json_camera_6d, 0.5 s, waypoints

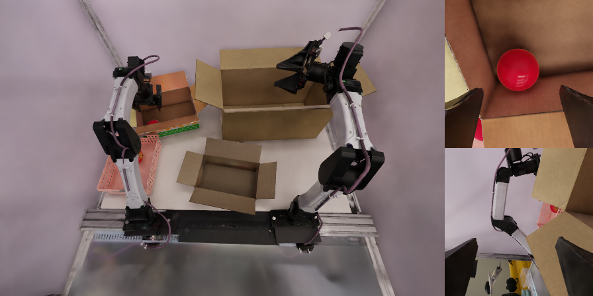R 193 -249 625, -90 -33 27, 18 27 94, 87. L -350 -197 890, -12 9 99, 99 -7 13, 86. Camera 838, -1 -50 -87
{"right": {"position": [0.193, -0.249, 0.625], "rotation": [0.386, -0.903, 0.189, 0.180, 0.275, 0.945], "gripper": 0.087}, "left": {"position": [-0.350, -0.197, 0.890], "rotation": [-0.081, -0.993, 0.084, 0.989, -0.070, 0.126], "gripper": 0.086}}

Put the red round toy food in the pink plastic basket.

{"right": {"position": [0.193, -0.249, 0.626], "rotation": [0.386, -0.903, 0.189, 0.180, 0.275, 0.944], "gripper": 0.086}, "left": {"position": [-0.353, -0.154, 0.926], "rotation": [-0.281, -0.923, 0.262, 0.917, -0.178, 0.357], "gripper": 0.086}}
